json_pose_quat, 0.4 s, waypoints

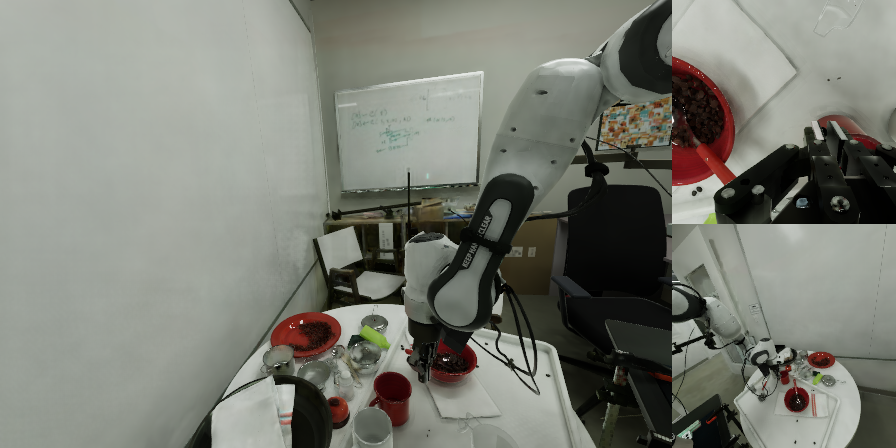R 552 36 123, 2 2 -100, 16 99 2, 7. Camera 394 566 632, 56 -79 -24, -82 -56 -8
{"arm": {"position": [0.552, 0.036, 0.123], "rotation": [0.009, 0.080, 0.997, 0.009], "gripper": 0.007}}

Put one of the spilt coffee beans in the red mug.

{"arm": {"position": [0.602, 0.058, 0.112], "rotation": [-0.001, 0.103, 0.995, 0.001], "gripper": 0.000}}
